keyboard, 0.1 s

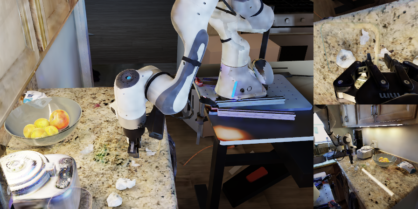R -70 734 905, 4 96 28, -11 28 -95, 38. Camera 796, 0 51 86, 100 0 0

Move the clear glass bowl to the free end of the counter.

> f2 w1 x1
